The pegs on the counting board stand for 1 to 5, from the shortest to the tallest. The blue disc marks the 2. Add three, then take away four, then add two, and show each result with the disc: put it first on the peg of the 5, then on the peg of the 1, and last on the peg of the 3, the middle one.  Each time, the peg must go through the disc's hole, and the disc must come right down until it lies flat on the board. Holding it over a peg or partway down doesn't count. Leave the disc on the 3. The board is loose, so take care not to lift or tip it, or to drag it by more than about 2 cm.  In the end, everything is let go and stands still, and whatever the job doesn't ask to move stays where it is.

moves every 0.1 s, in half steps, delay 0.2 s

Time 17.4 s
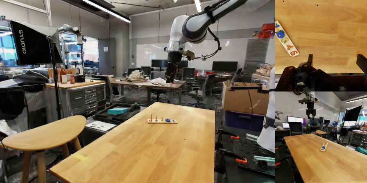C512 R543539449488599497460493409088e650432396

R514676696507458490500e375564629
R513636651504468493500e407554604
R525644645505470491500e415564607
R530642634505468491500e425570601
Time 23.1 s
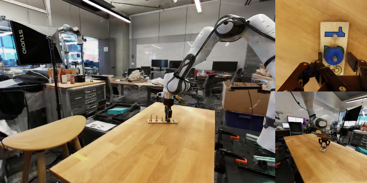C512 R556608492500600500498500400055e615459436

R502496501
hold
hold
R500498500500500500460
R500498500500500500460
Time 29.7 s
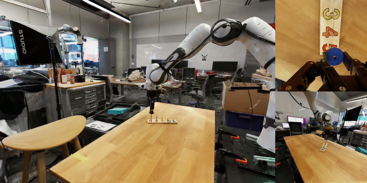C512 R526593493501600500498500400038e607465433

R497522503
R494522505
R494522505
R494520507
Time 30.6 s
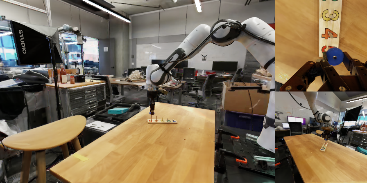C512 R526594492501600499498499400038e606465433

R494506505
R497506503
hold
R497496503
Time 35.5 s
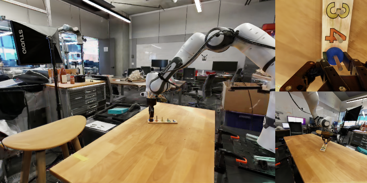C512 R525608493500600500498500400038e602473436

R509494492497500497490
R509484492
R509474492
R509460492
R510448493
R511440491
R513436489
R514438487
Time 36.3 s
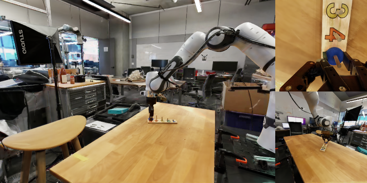C512 R525604494500600501498501400038e603471435

R517438486
R517440484
R519442485
R534444485
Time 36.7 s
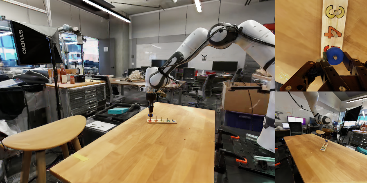C512 R524597494500600501498501400038e605468434

R550444485
R579456485496500499490
R601466488
R598474487
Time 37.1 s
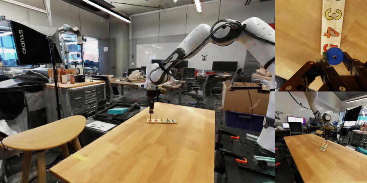C512 R527591494501600501498501400038e608464433

R600484485
R601492481
R604498480
R608502479
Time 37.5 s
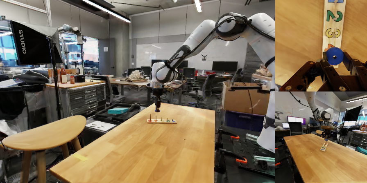C512 R540590495502600501498501400038e613458432

R604502480
R592500479
R568496480
R554496480
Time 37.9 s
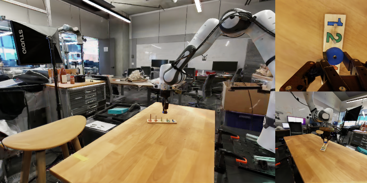C512 R554594495502600501498501400038e618454431

R545496482
R540496484
R537496486
R535494487
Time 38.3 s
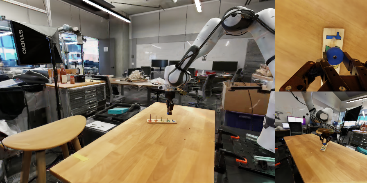C512 R560595494502600500498500400038e620452431

R526492489
R522494490
R520496489
R520500489
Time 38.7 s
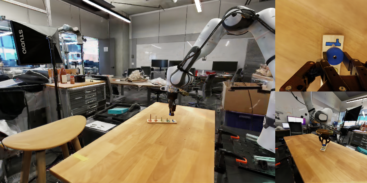C512 R564597494502600500498500400038e621452431

R520500489
R515496492
R512494493
R509492492
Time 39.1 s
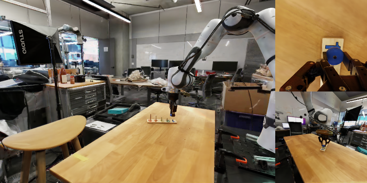C512 R565598493502600500499500400038e621452431

R508490494
R509490492
R507490492
R506490493
R504490493
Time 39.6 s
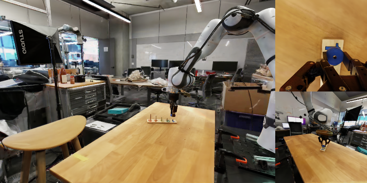C512 R566598493502600500498500400038e622451431

R500492494
R500496494
R497500495
hold
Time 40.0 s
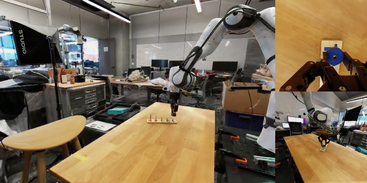C512 R567596492501600499498499400038e623450431

hold
R499502502
R499502504
R499502504
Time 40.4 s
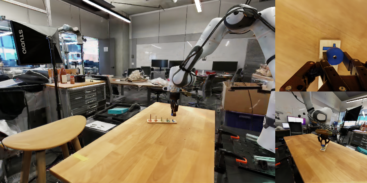C512 R567596492500600499498499400038e623450431

R499502504
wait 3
R493514502
R489524501
R489524501
R489528501
R489528503
R490528505
R490526505
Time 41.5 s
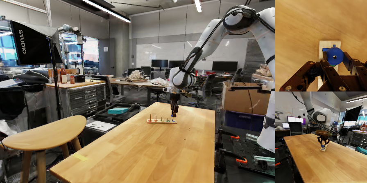C512 R567599491500600499498499400038e622451432

R490524507
R490522507
R490520507
R490518505
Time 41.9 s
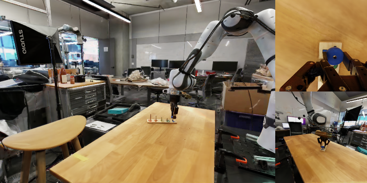C512 R567602491500600499498499400038e621453433

R490516505
R490516505
R490516505
R490516505
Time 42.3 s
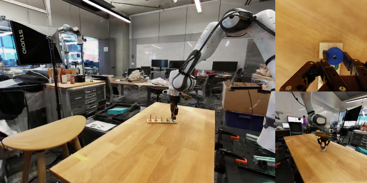C512 R567603491500600499498499400038e621453434

R490516505
R490516505
R490514505
R490512505
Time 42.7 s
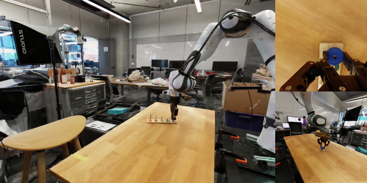C512 R567604491500600499498499400038e620454434

R490510505
R490510505
R491508504
R493508502
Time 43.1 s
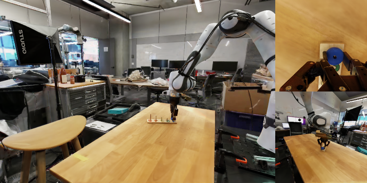C512 R566605492500600499498499400038e620455434

R496506501
R498504499
hold
hold
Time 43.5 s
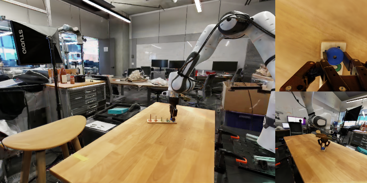C512 R565606492500600499499499400038e619456435

R502496501
R502496501
R502496501
R502496501
R502496501
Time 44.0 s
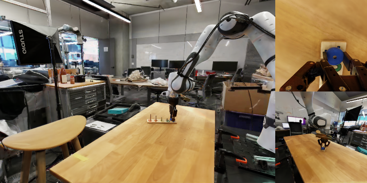C512 R565606492500600499498499400038e619456435

R502496501
R502496501
R502500499
R502504499
R502508499
R502514499
R502512499
R502512499
R502512499
R502512499
R502510499
R502510499
R502506501
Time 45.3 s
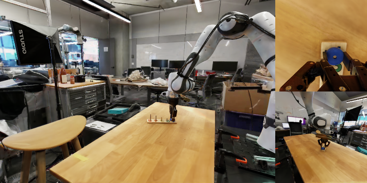C512 R565607492500600499498499400038e618456435

hold
hold
hold
R500500500502500501514
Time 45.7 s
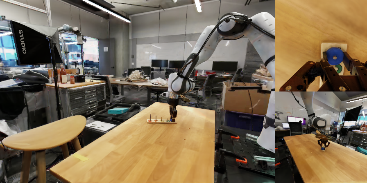C512 R565608492500600499498499400038e618457436

R500500500502500501514
R500500500502500501514
R502498499500500500507
R502498499
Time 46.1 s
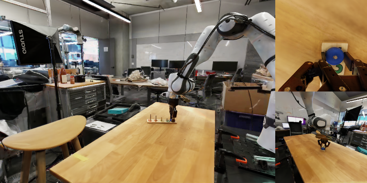C512 R565608492500600500498500400051e618457436

R502498499
R502498499
R502498499
R502498499
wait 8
R500496500500500500460
R500498500500500500460
R500498500500500500460
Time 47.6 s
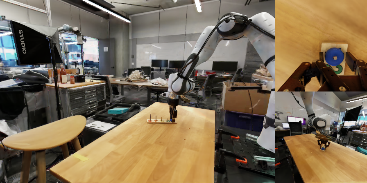C512 R565608492500600500498500400048e618457436

R501498498500500500462
R502498499500500500463
R501500498500500500463
hold
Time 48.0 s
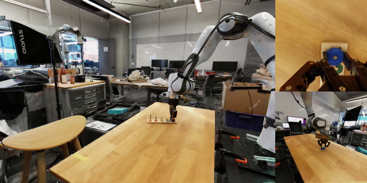C512 R565608492500600500498500400038e618457436

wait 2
R506498495499500498490
R509496490497500497490
R509484490
R509474492
R506464493
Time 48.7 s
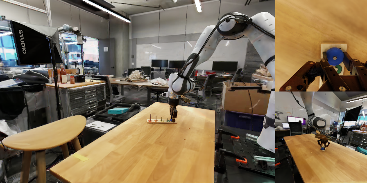C512 R566607492500600500498500400038e619456435

R506456493
R497450497
R488446499
R460448501498502499490
